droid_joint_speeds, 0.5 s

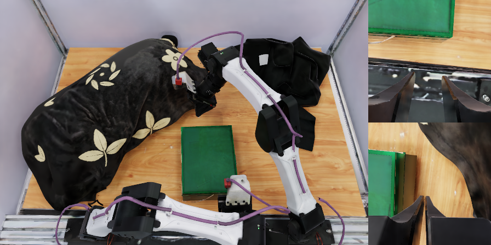R joints 29 138 131 -78 -39 -62, 371 -2 100, -24 59 -77, 97 13 -21, 5. L joints -98 124 103 -77 -46 -105, 44 -101 90, 71 0 -70, 5 -100 5, 37. Camera -147 11 952, 49 3 -87, 1 -100 -3

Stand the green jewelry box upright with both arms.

[0.01, -0.02, 0.07, -0.04, 0.03, 0.00, 0.65, -0.01, 0.01, 0.12, -0.13, 0.00, -0.03, 0.59]
